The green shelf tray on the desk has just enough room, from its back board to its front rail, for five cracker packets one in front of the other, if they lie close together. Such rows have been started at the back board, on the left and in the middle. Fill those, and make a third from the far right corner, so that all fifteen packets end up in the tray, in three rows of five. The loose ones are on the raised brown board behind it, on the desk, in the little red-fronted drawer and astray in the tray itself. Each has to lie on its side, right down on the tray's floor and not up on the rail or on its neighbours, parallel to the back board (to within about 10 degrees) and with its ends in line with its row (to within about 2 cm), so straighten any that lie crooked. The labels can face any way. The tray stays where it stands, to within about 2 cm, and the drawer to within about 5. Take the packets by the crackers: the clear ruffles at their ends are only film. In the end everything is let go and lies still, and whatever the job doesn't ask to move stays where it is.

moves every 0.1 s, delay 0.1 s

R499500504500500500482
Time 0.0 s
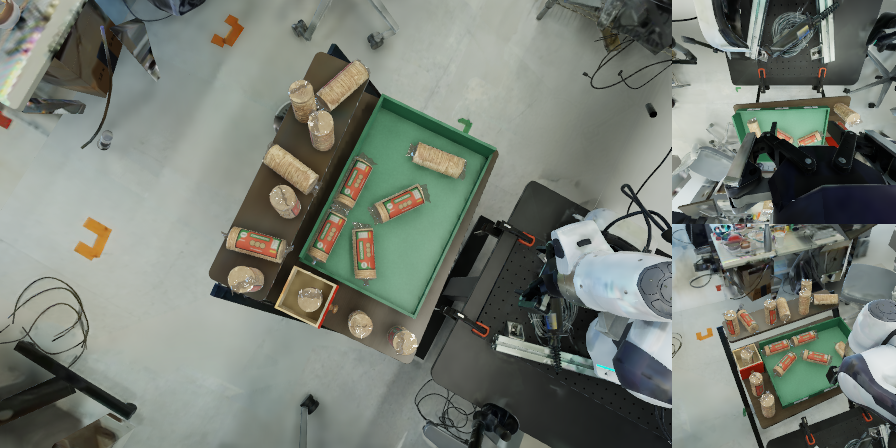C582 R597725259493599509453504412088e706632201

R497501508500500500482
R493511520499499499485
R489521533499498499495
R484535552499497498500
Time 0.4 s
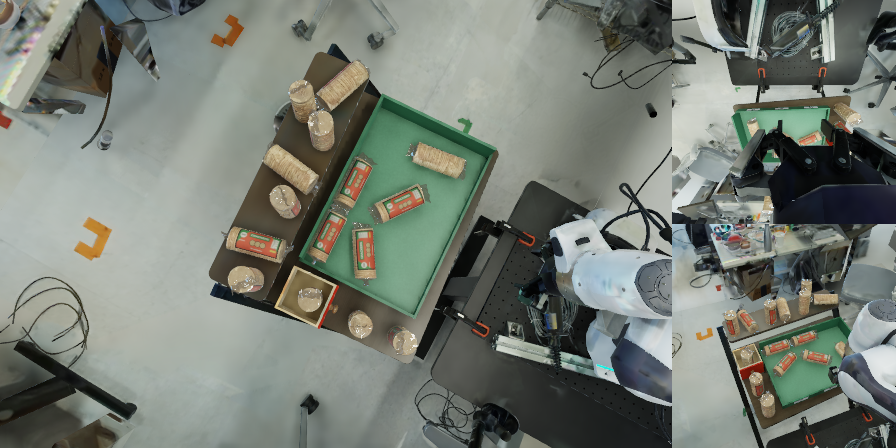C582 R596726260493599508453504412070e704631202

R479547566498497497500
R475555575498496496500
R472560580498496496500
R471562582498496496500
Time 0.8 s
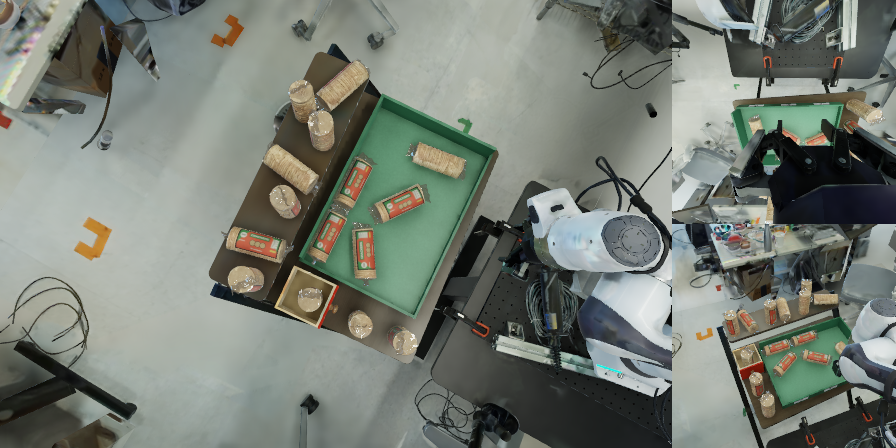C582 R592738275493600506455502411071e688626212

R470563583498495495500
R469562583498495496500
R468562583498495496500
R467562581497496497500
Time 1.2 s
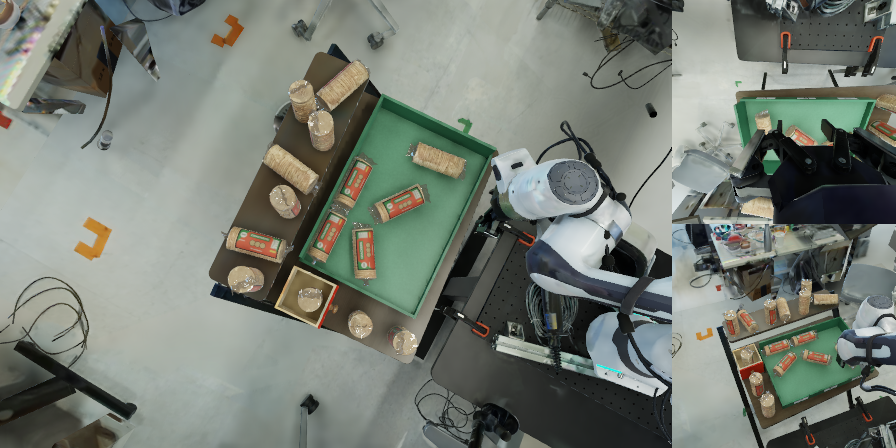C582 R586755297496600504458502409071e664626230

R467562580497496498500
R468558575497496499500
R470554571498496499500
R473544559498497500500
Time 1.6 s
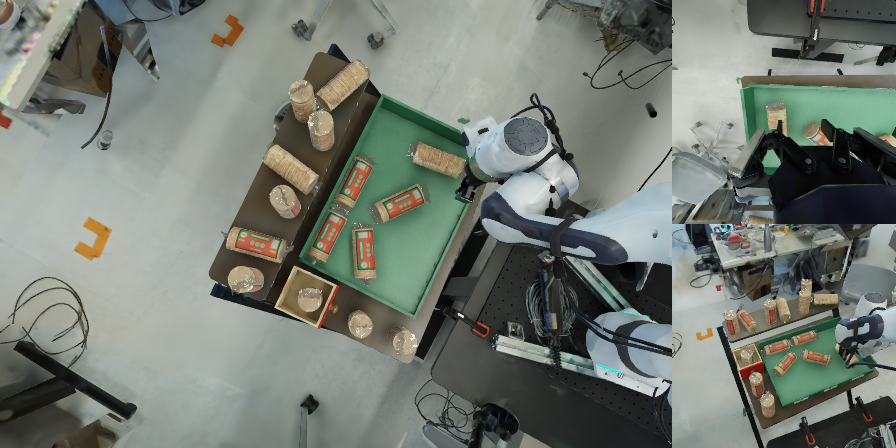C582 R579772317500600502461501408071e644635247

R475535549498497500500
R479524536
R482517527
R486508516
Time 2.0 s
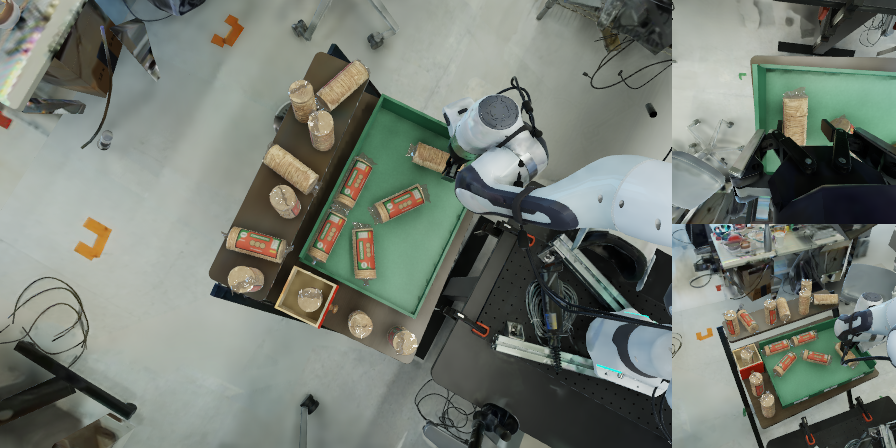C582 R575783329501600502463502407071e634645257

R490502509
R493499504
R494497501
R495497501
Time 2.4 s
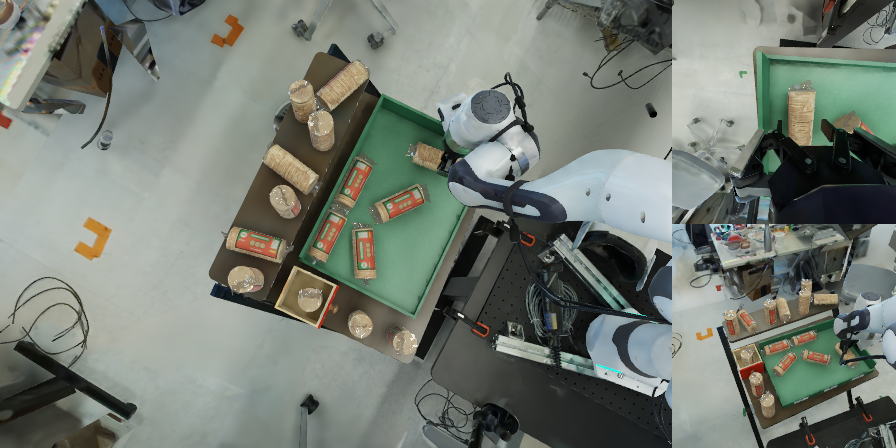C582 R573786333501600502464502407071e631649260

R497498501
R498499501
hold
hold
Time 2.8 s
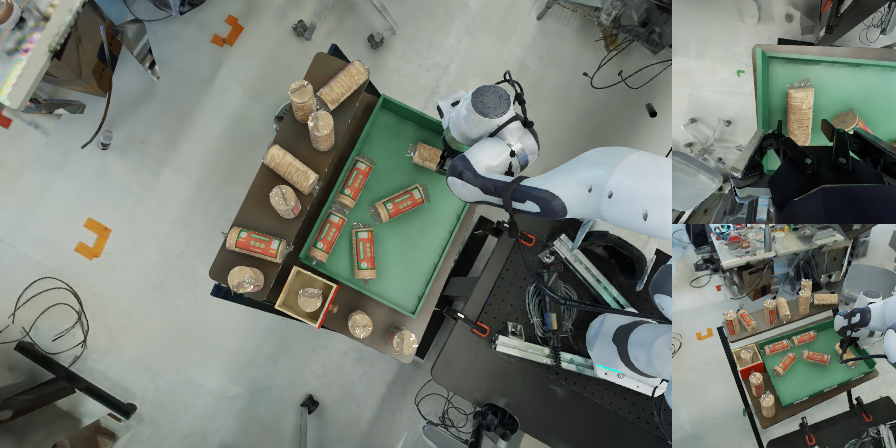C582 R572785333500600500464500407071e632649260

hold
hold
hold
hold
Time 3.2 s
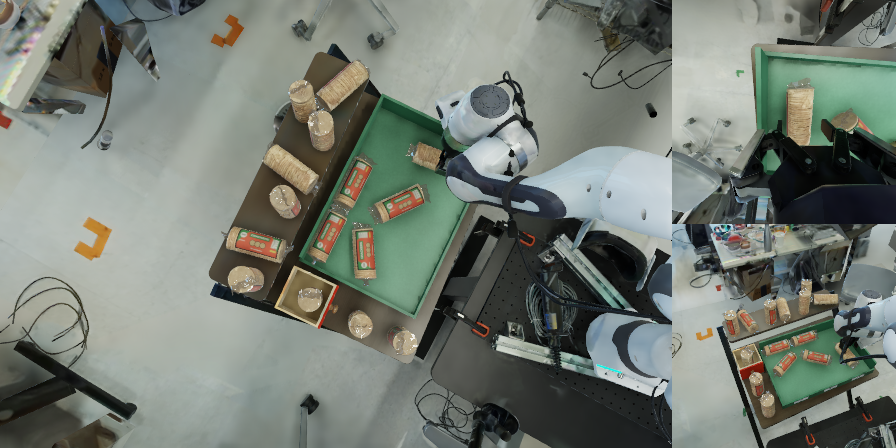C582 R572785333500600499464499407071e631649261

hold
R498510500
R496520500
R494532500
R493540502
R493538504
R494533505
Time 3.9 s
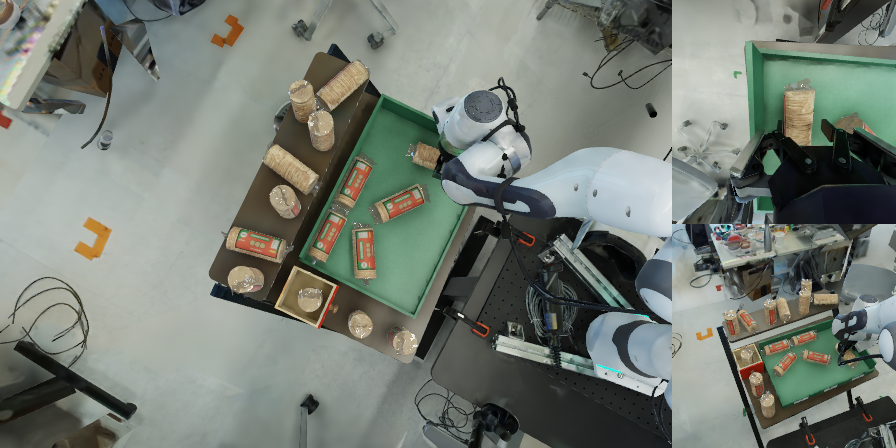C582 R571793332501600498464498407071e629653263

R495521506
R496510506
R496503506
R496500505
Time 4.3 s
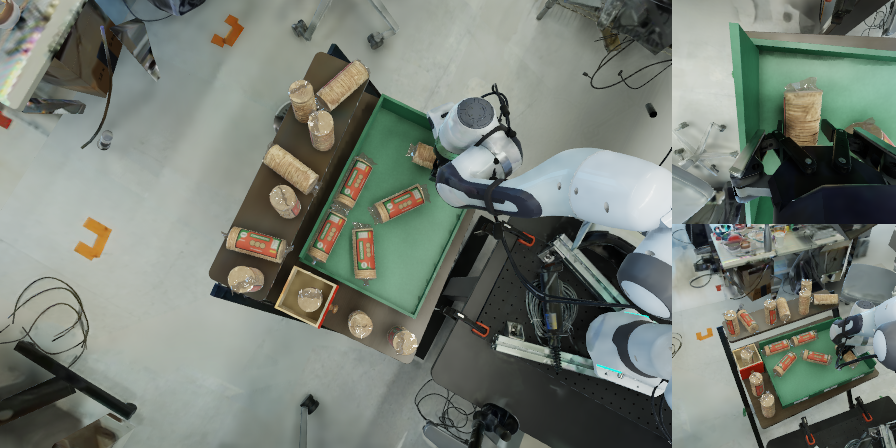C582 R571800332502600498464498407071e626657265

R497499504
R497500503
R498501502501500501460
R499501501501500501460
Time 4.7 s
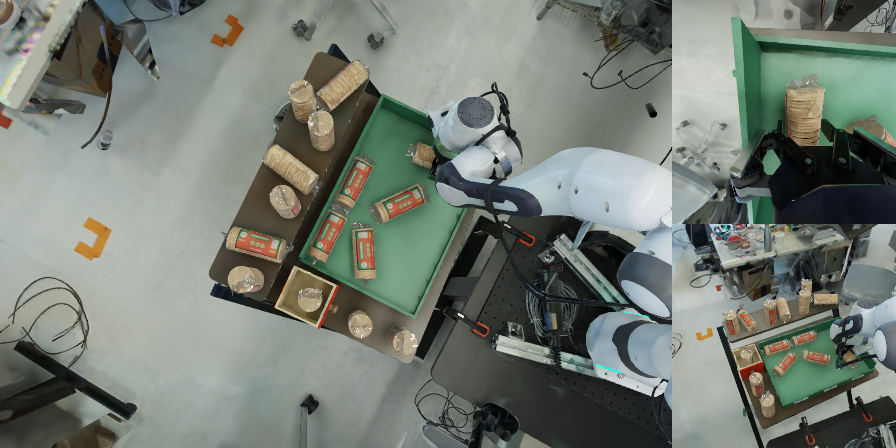C582 R570799333501600499464499407070e626657265

R500502500501500500460
R501501500500500500460
R501492500500500500460
R501483500500500500460
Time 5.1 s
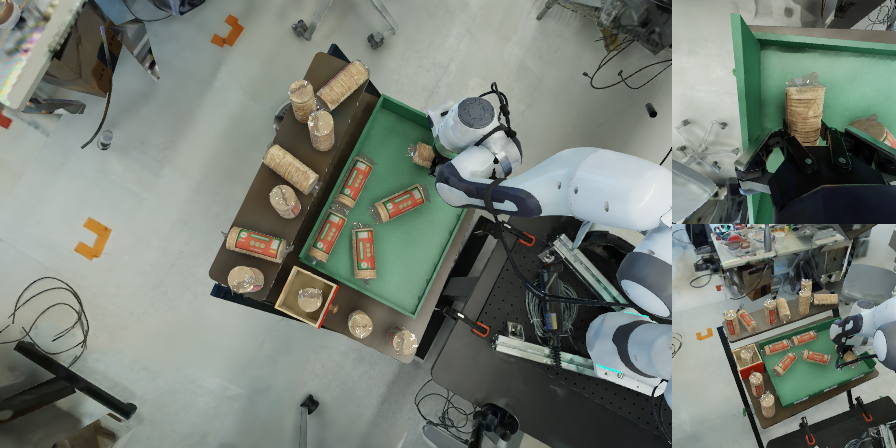C582 R570799333500600499464499407054e626657265

R498466501501495501460
R494450503502490502490
R486447505503478504490
R482451504504469505490
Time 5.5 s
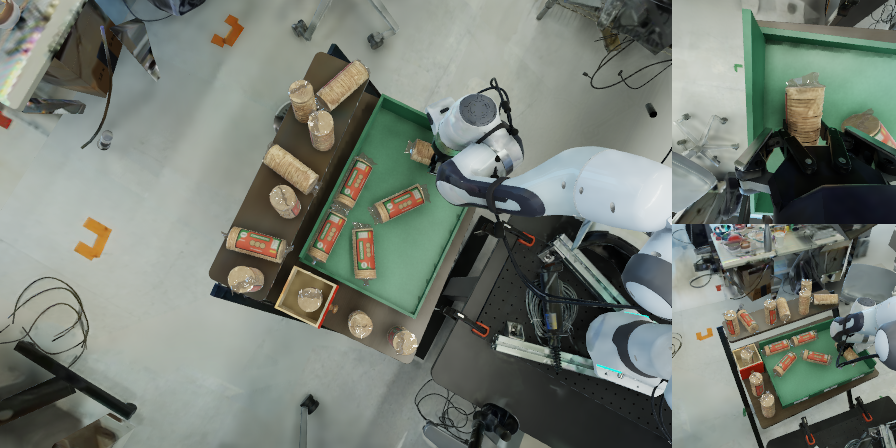C582 R568796335498600501467500406054e627656265

R480464504505462505490
R479477506507458505490
R477487510510457505490
R475494512512456505490
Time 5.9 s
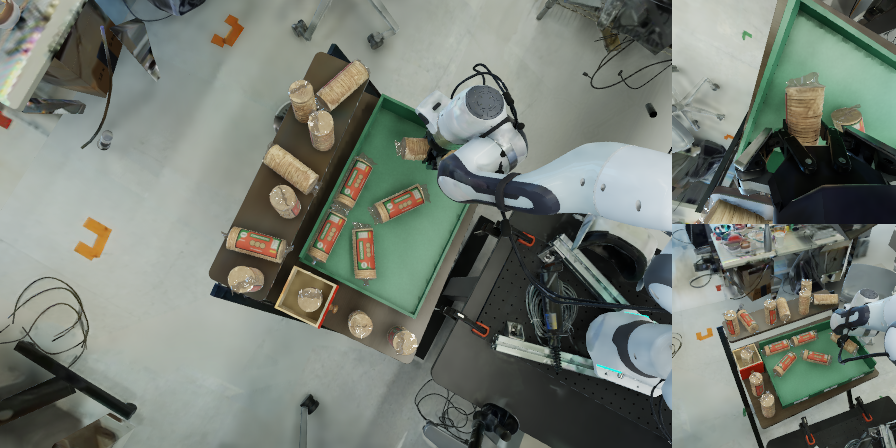C582 R559785337488599504504504400054e632652265

R472498513514456505490
R470501514515456504490
R468502515516456504490
R467502516516457503490
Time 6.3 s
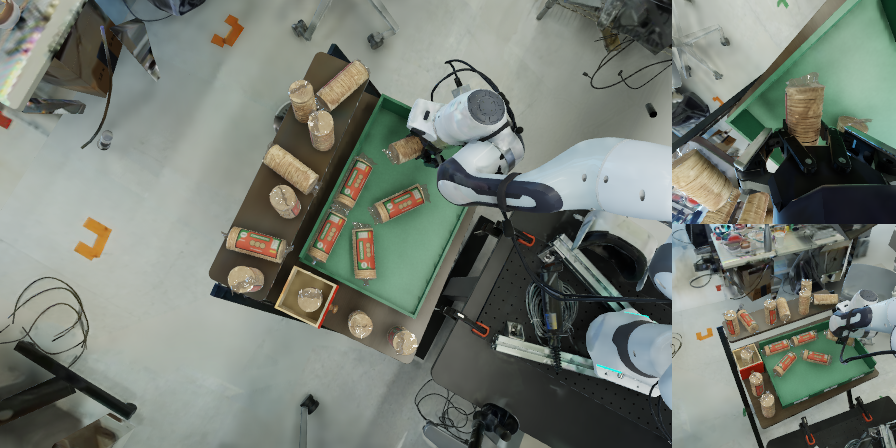C582 R551784339479597509545518413054e634654268

R468504516516460503490
R468506517516463503490
R469514517515468502490
R468522516513472501490
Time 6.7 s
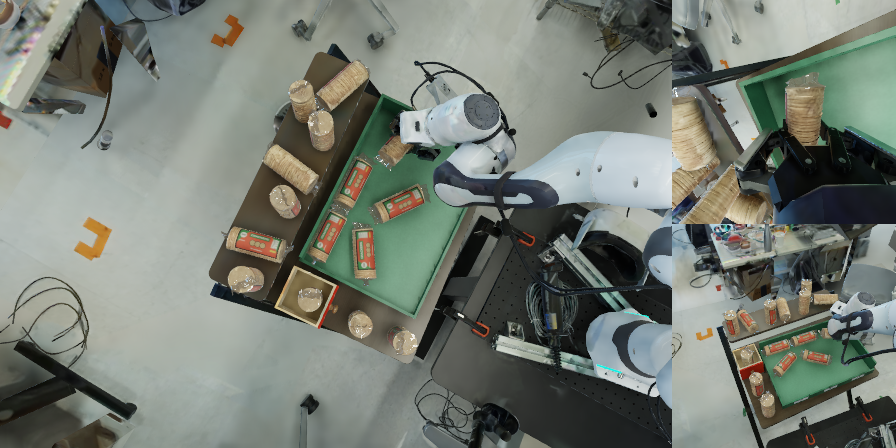C582 R543785342471595513571530436054e634658273

R472528514509481500490
R475531513506488500490
R480527512504493500490
R483521511503496500490
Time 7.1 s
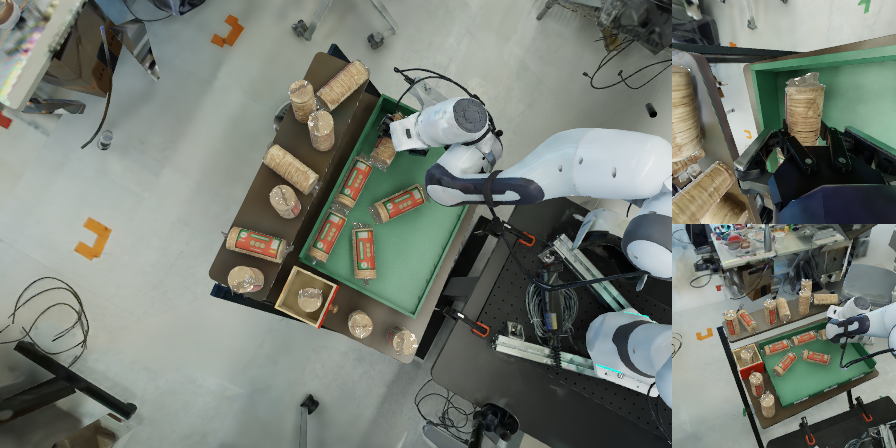C582 R536793345466593515582537456054e632667278

R485514511503497500490
R486508511503497499490
R487504511503497499490
R489503511503497499490
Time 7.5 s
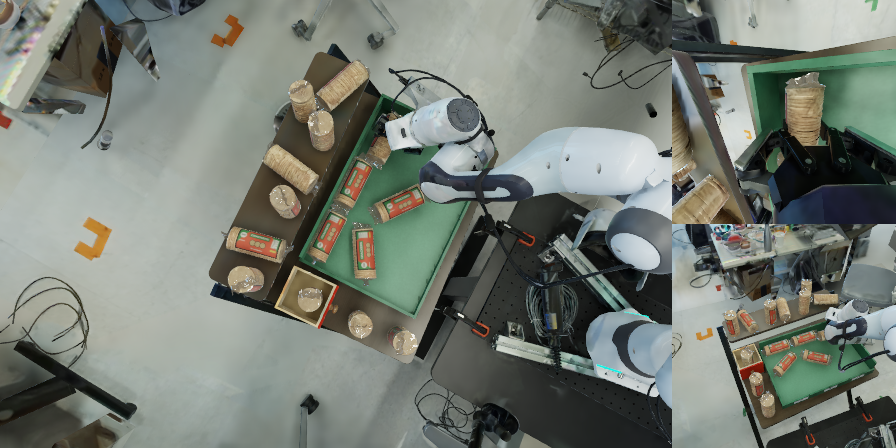C582 R534798348465593515582538456054e630673280

R491502507502497498490
R493501504502498498490
R495501502502498497490
R496501500501497497490
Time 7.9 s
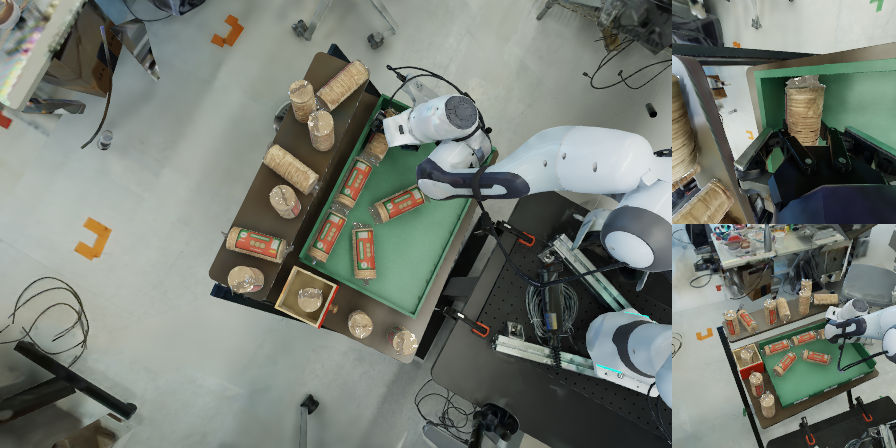C582 R532798351464592516581539457054e630676281

R496501500501497497490
R497501499501497497490
R497501499501498497490
R498500499
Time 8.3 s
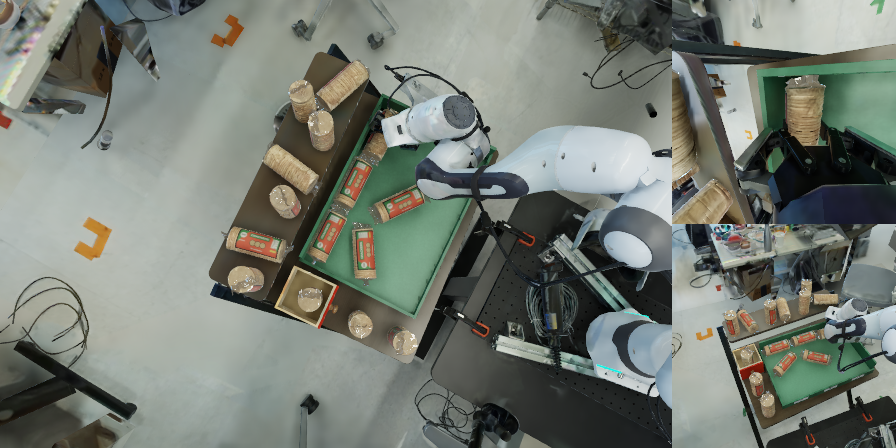C582 R532798351465592516582539458054e629676281

hold
hold
hold
hold
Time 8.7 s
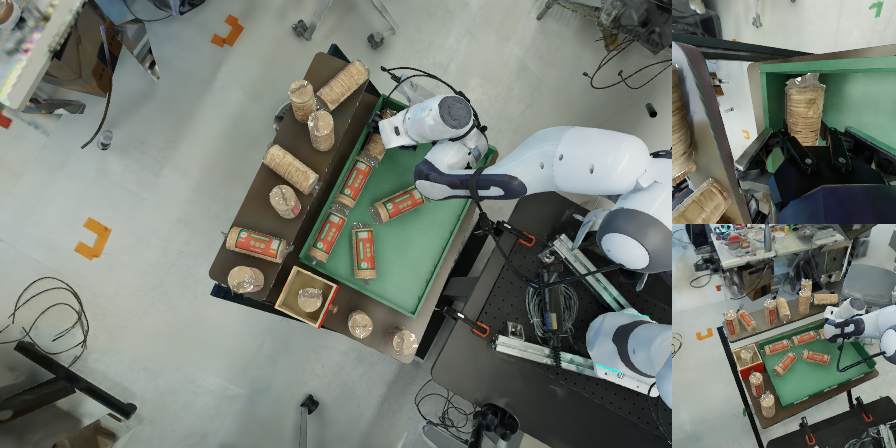C582 R531799350466593516584537460054e629676281

hold
R502499500500501501514
R504499500500501501508
R507492498500501501508
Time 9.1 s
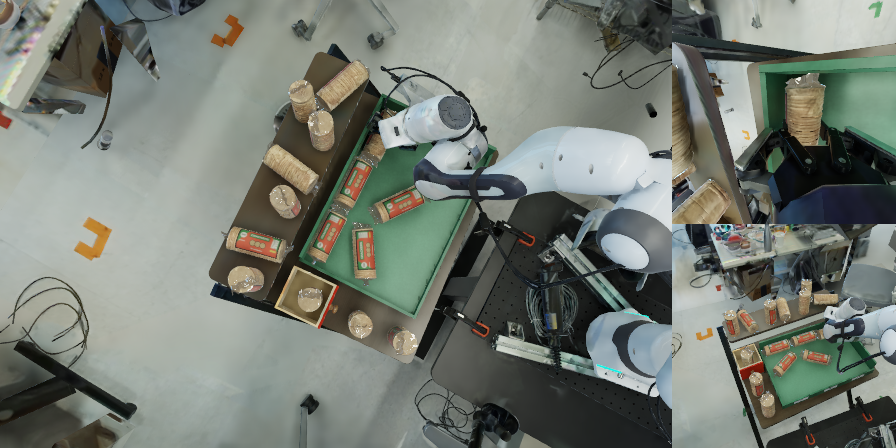C582 R531799350467593516584537460056e629676281

R508483498
R513467490499502500500
R519454482498504499500
R522452461494511496516
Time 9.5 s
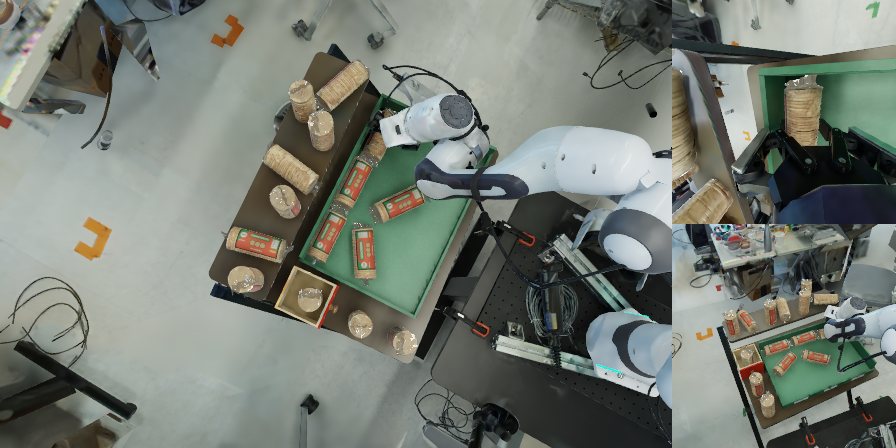C582 R532796350467593517583537458062e629674280

R526457442489517493516
R527469424485523489513
R528478415484526487500
R528487414484528487500
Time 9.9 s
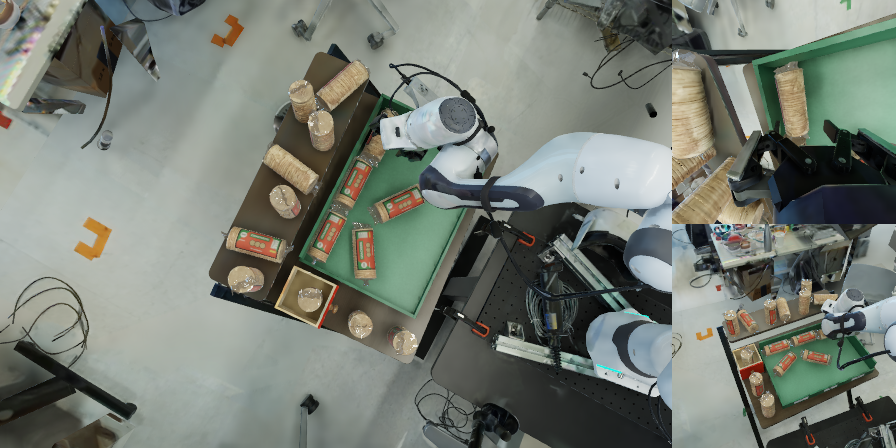C582 R534785339475596513576528442078e630662272

R528493418485529487500
R527501428488527488500
R526506438489525488500
R523509451492520491500
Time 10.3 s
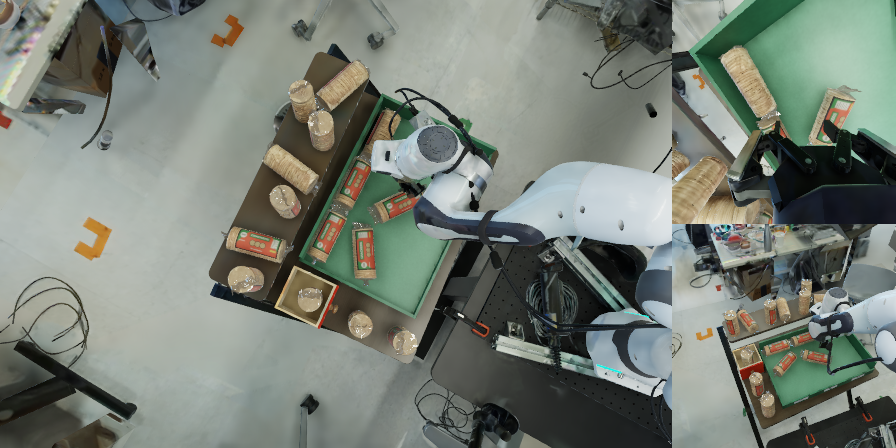C582 R538784318490599506559511420078e627654261

R521510460493516493500
R518508470494511495500
R517505475495508496500
R514502482496505497500
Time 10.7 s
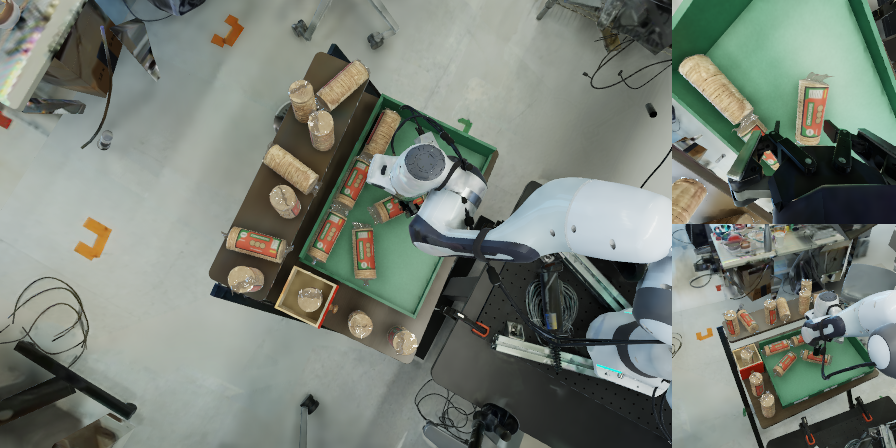C582 R540787309498600503547504412078e624653257

R513500485496503498500
R512499487496502499500
R511499488497501499500
R510499489497500500500
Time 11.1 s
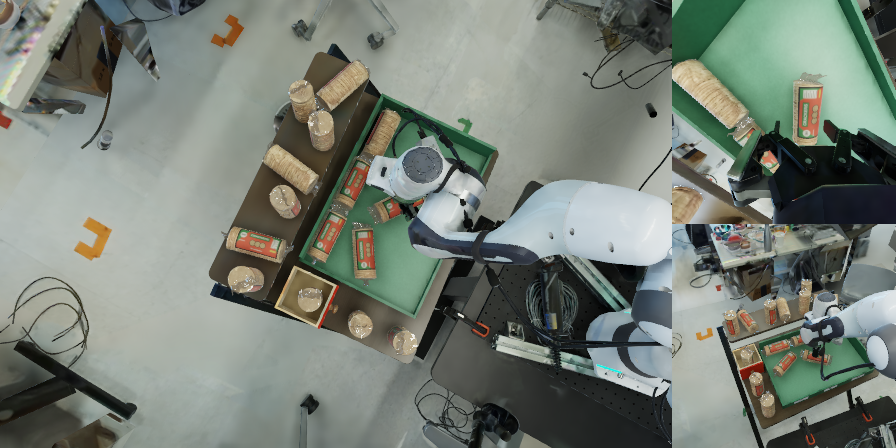C582 R541787307500600502543502410078e624653257

R510498488497500500500
R509498489
R507497492
R504497496
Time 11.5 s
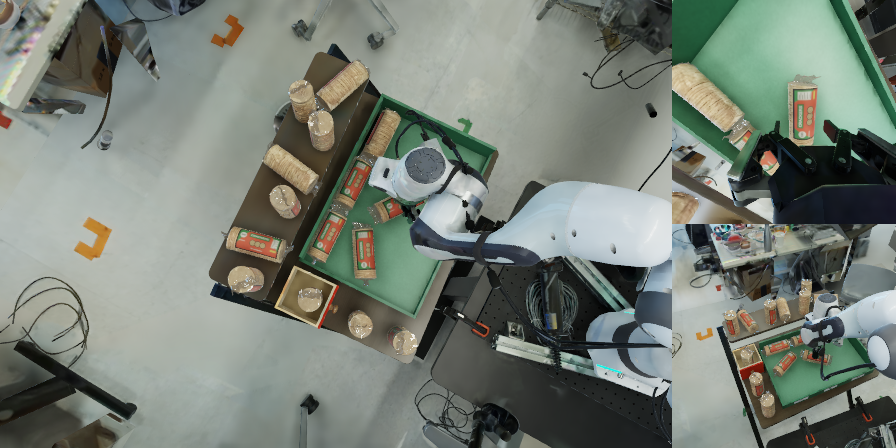C582 R543788305500600500542500409078e624652256

R502498498
hold
R499501501
R498502502
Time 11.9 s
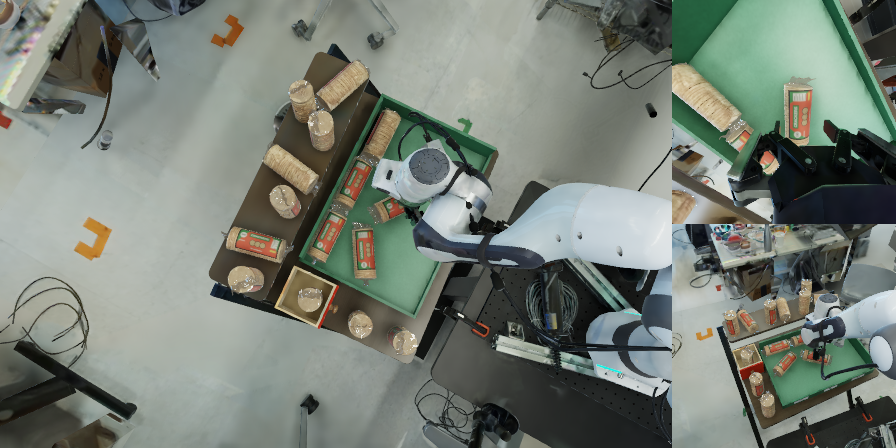C582 R544786304500600500543499410078e625650255

R498502502
R498502502
R498502502
R498502502
R498502502
R498502502
R498502502
R498502502
R498502502
R498502502
R498502502
R497502502
R497501501
R498501501
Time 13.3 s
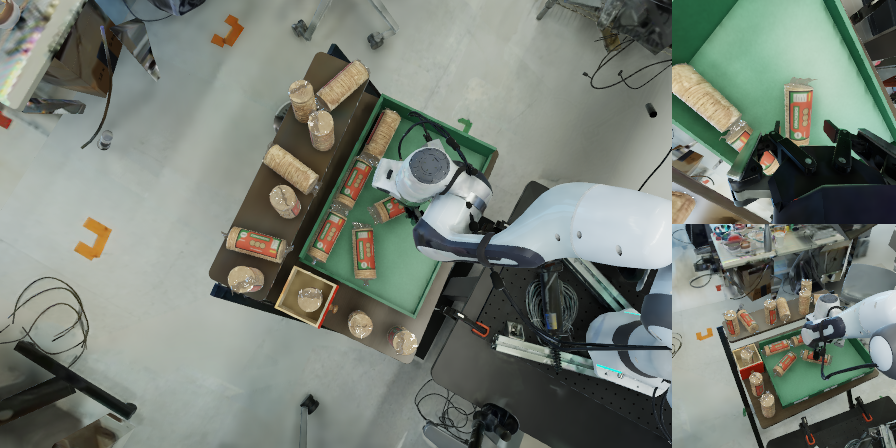C582 R544787304500600500543499410078e625651256

hold
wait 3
R499508499
R499517499
R499527499
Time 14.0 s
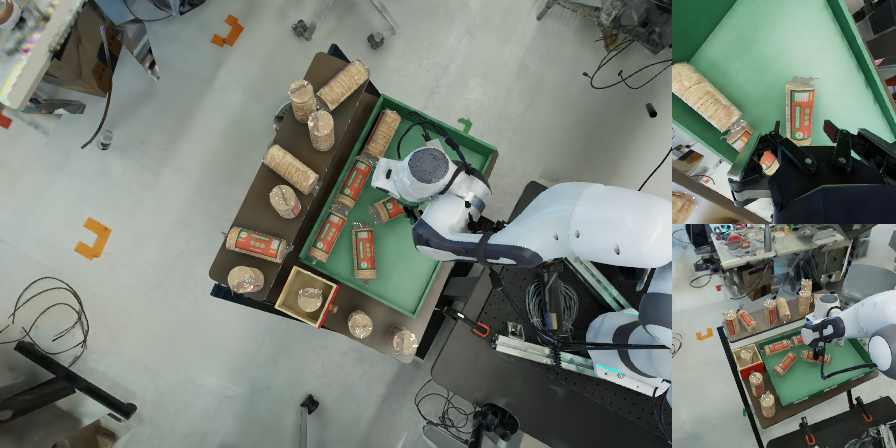C582 R544788304500600500543500410078e625652256

R498534500
R498532501
R498528502
R498517503
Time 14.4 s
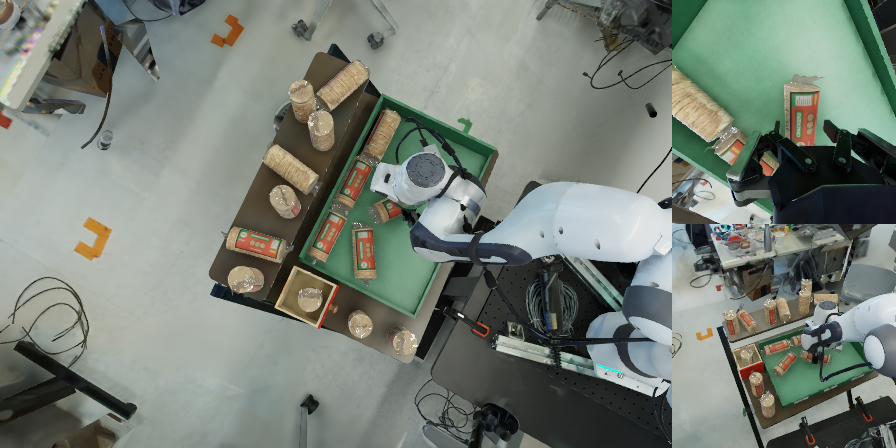C582 R544795304500600499543499410078e622655258

R499508503
R499501503
R500499503
R501498502
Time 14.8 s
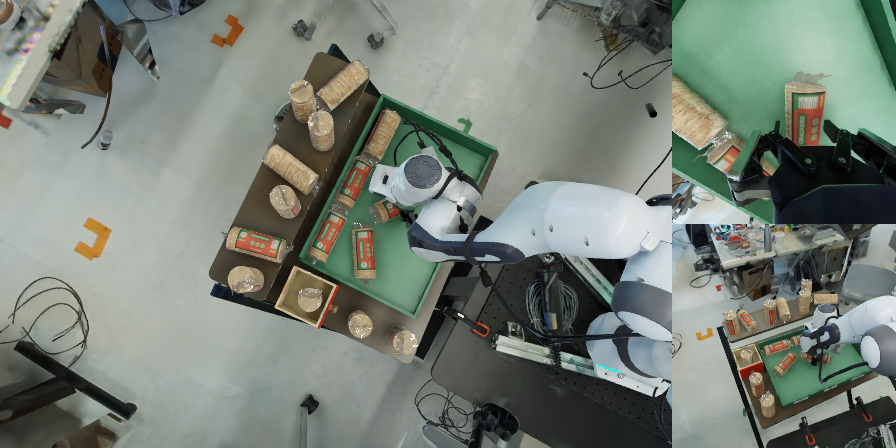C582 R543800304499600498543499410078e621658259

R502499502
R502499502501500499460
R502500501501500499460
R502500501501499499460
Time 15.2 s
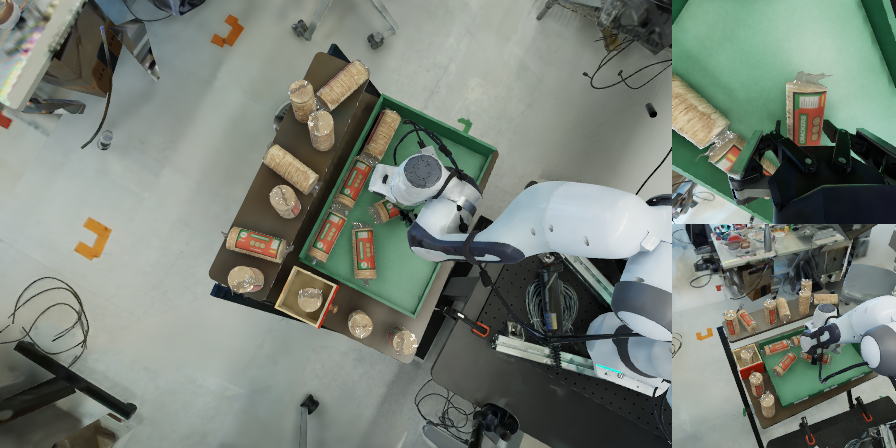C582 R543800304499600499543499410075e621658259

R501500500501500499460
R501500500501500499460
R501500499500500499460
R501491499500501499460
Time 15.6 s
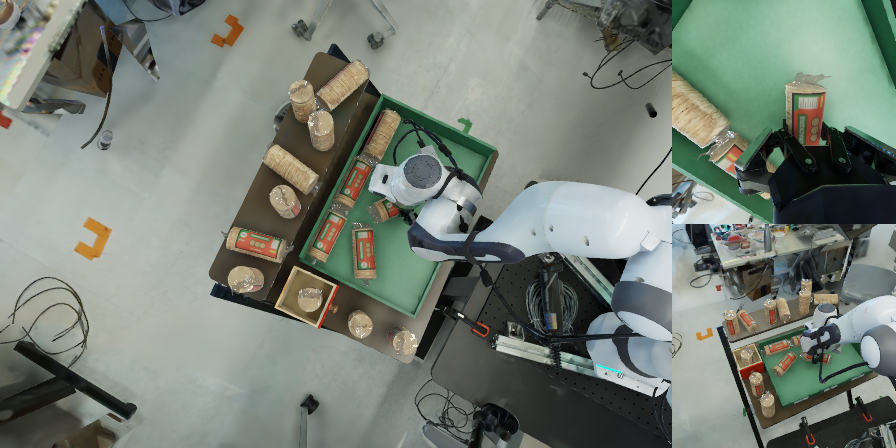C582 R543800304499600499544500410054e621658259

R501481499500501499460
R499468500500495499490
R497455500500489499490
R492455499500477499490
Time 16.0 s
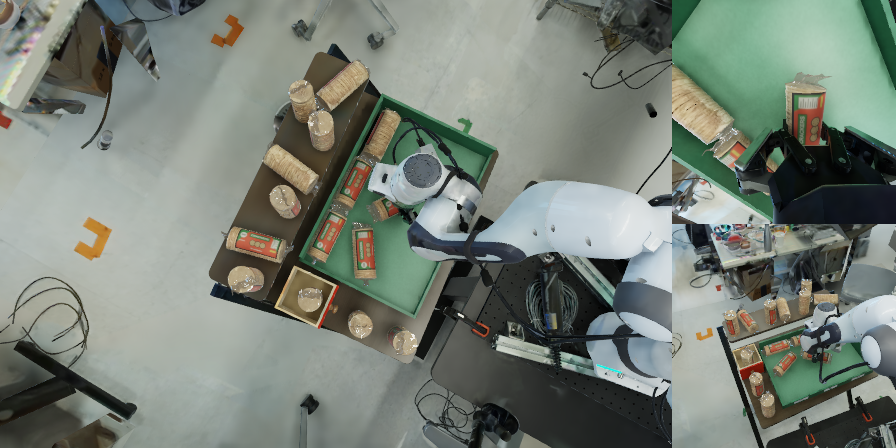C582 R542797305499600500546500411054e621657259

R489460498499468499490
R487473498498464499490
R487484500498463499490
R486497502498465499490
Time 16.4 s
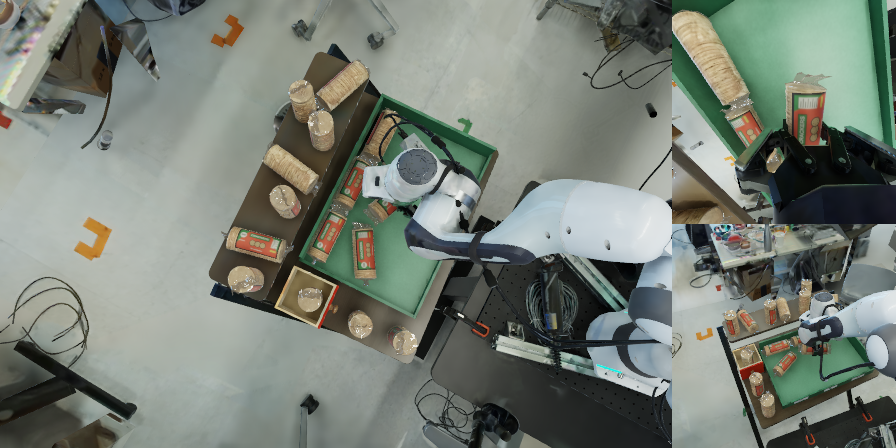C582 R538787306500600501569501428054e623654258

R483508504498468499490
R481520505498477499490
R481529506497485499490
R483529506497492499490
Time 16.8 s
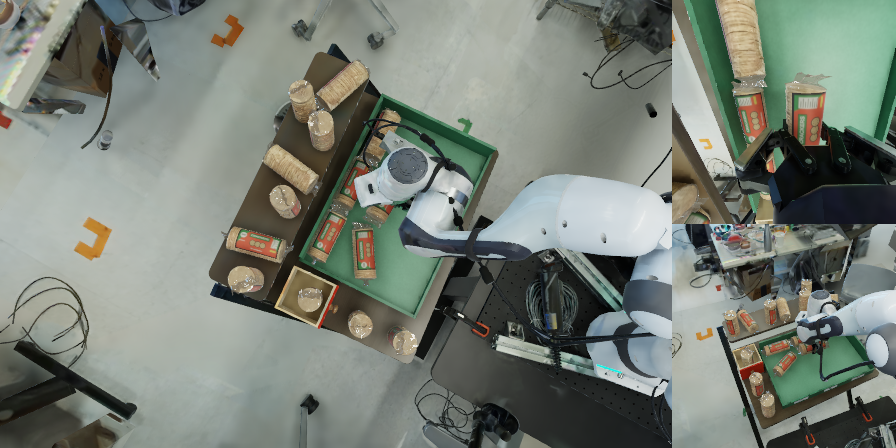C582 R534789307500600502587501451054e622658260

R485526505497495500490
R487518505498497500490
R487511505
R487505505
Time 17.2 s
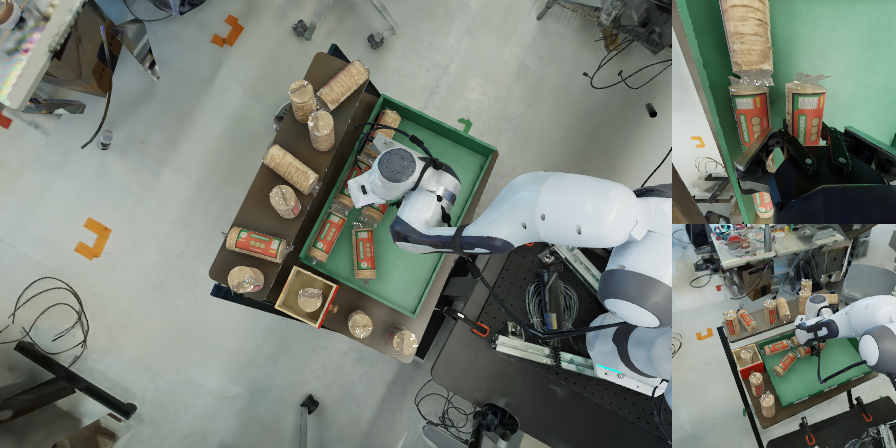C582 R531798308501600501589500455054e618665263

R488502504
R491500502
R493499500
R495498498
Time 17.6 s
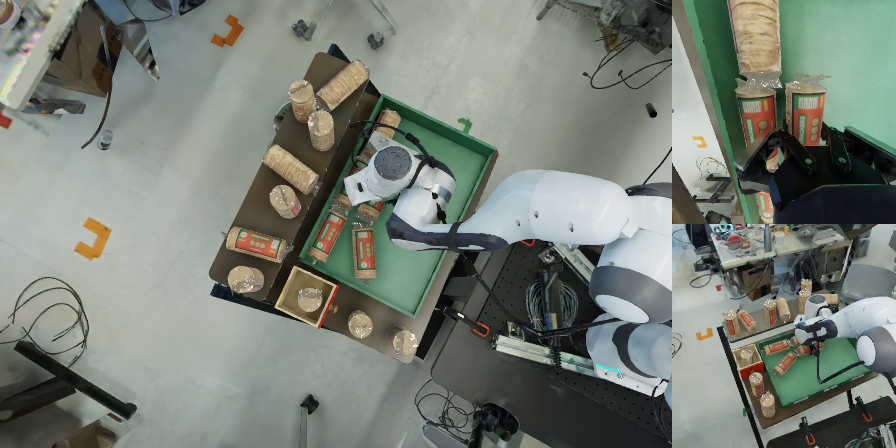C582 R529799310500600501589501455054e617667264

R496497497
R497497497
R497497497
R497497498
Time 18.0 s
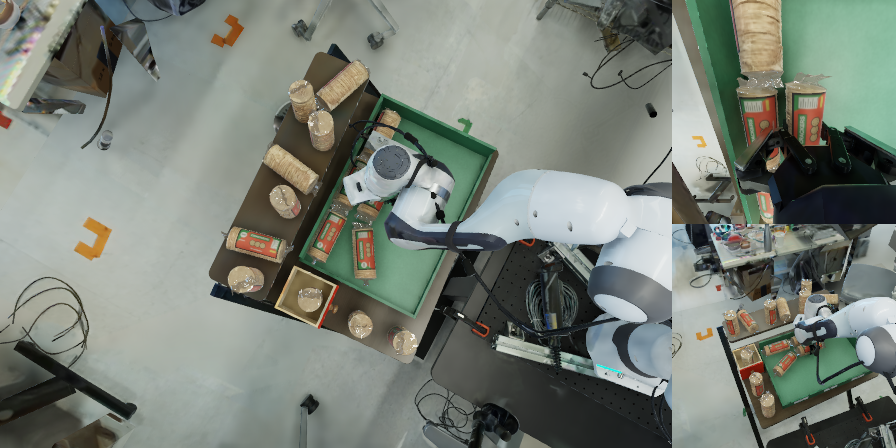C582 R529799310500600501589500455054e617668265

R498498499
hold
hold
hold
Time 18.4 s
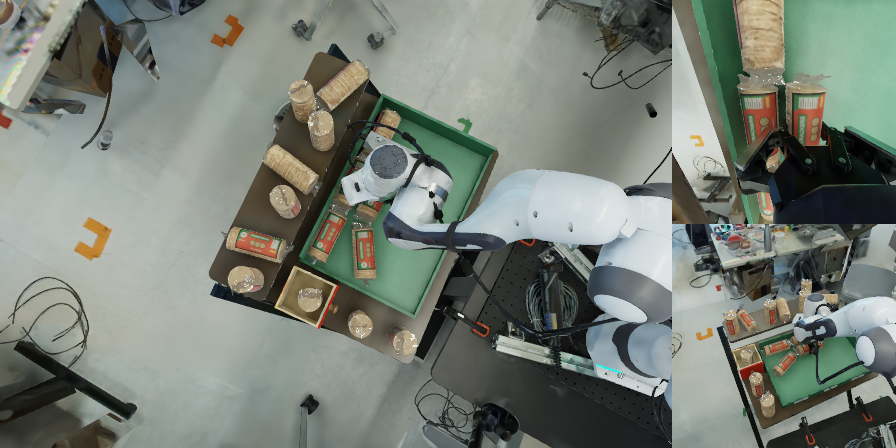C582 R528798310501600500590499456054e617668265

hold
hold
hold
hold
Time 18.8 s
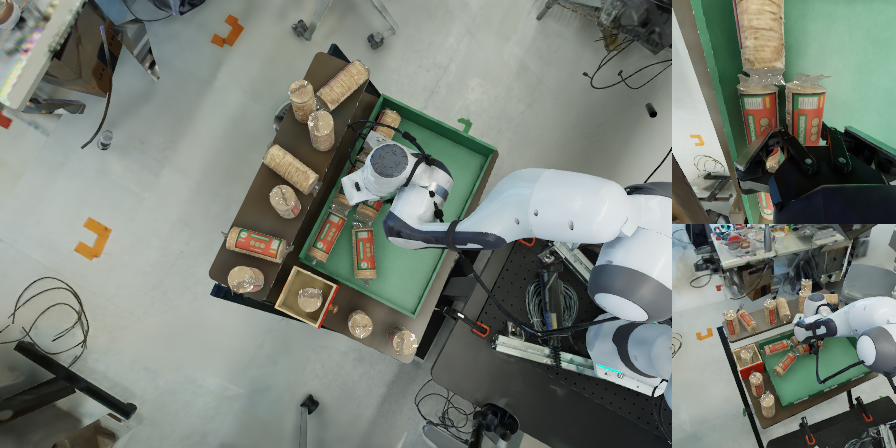C582 R528798310501600500590499456054e617668265

hold
R501500499500500500514
R502500499500500500509
R502491499500500500509
R500482500
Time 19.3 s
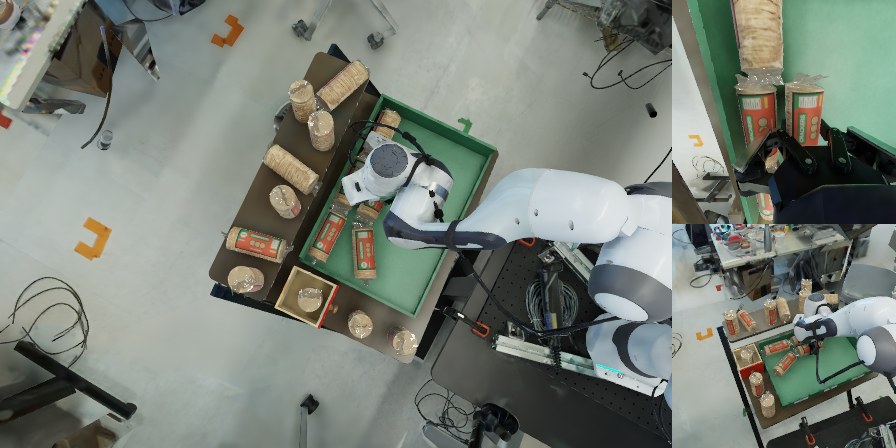C582 R529799309502600499590498456060e617668265

R497466495500498502500
R496452489501496502500
R492452471501489502500
R488458452501483502500
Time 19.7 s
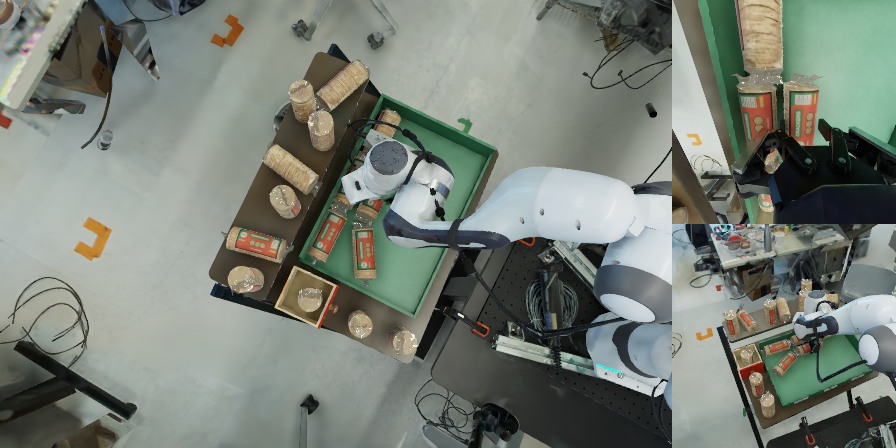C582 R528793309502600499591498458062e618666264

R491475432500476500515
R497490422501473498515
R501500426502473497513
R503503434502475498500
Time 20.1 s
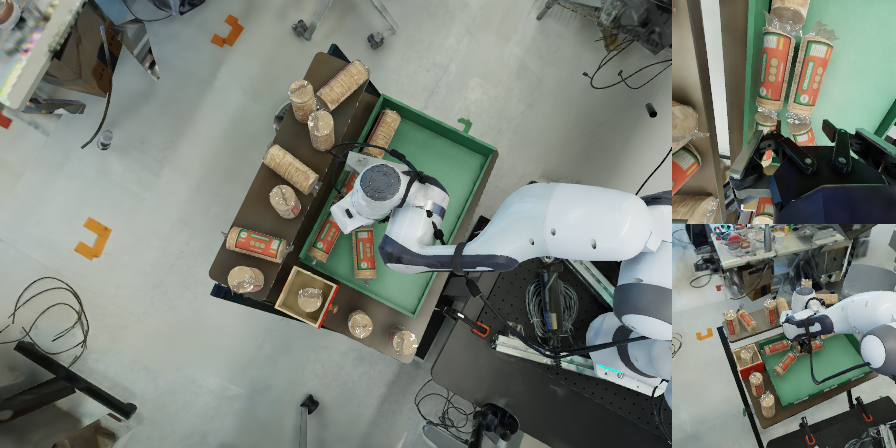C582 R520785291499600498598501479076e619660259

R504503450503479499500
R505503463503483500500
R507501476503488500500
R508501482503491500500
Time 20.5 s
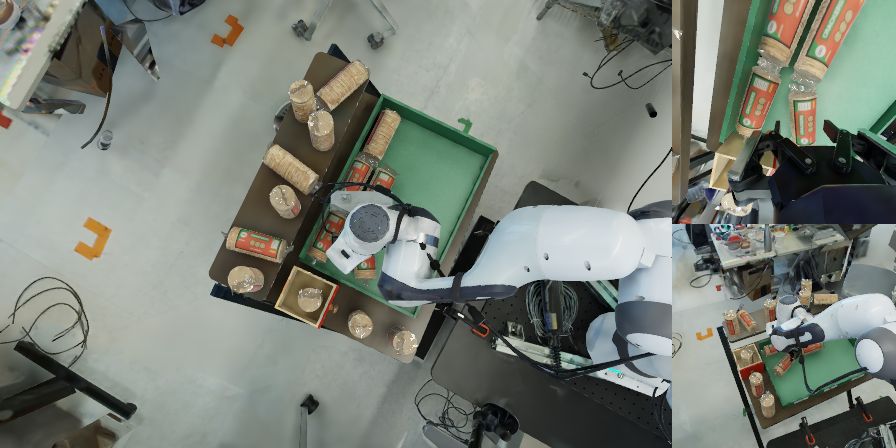C582 R518787276501600497600499498078e617659256

R509499490503494500500
R509499494503496500500
R509498497503498500500
R509498498503498500500
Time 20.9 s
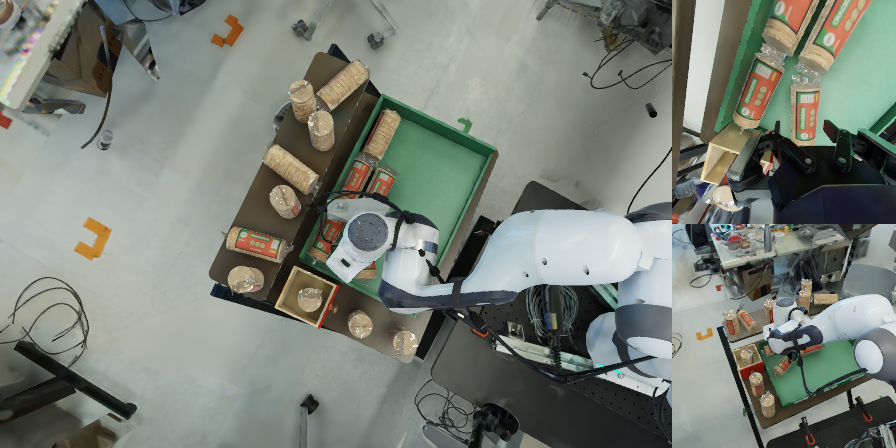C582 R518787272501600497600499505078e617659255

R509498498503498500500
R509498498503499500500
R509498497
R508498498
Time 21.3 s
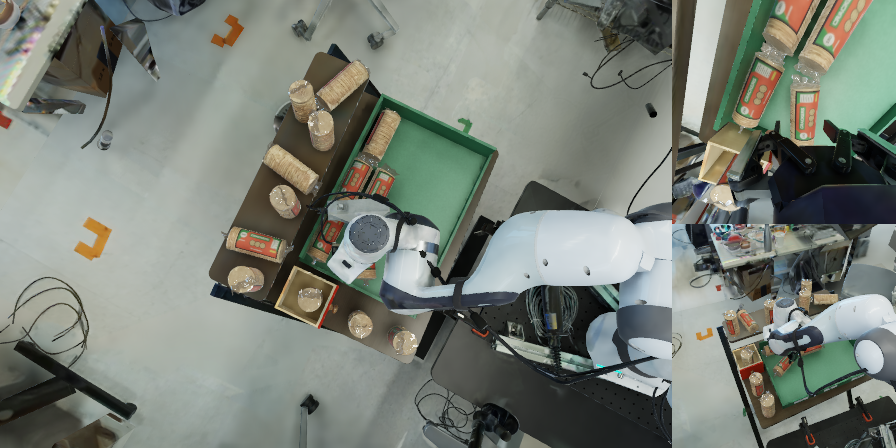C582 R518787272501600498600499507078e617658255

R506499500
R503499501
hold
hold
